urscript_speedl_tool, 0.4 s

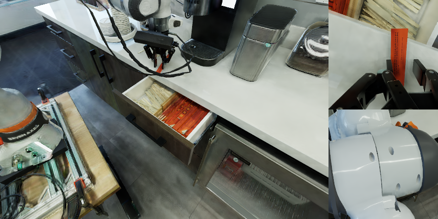R -32 433 635, -2 100 0, -93 -2 37, 36. Camera 451, -2 76 65, 100 2 0

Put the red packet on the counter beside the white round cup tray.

speedl(in_tool([-0.002, 0.000, 0.001, 0.00, -0.01, 0.00]), a=5)
rq_move(150)
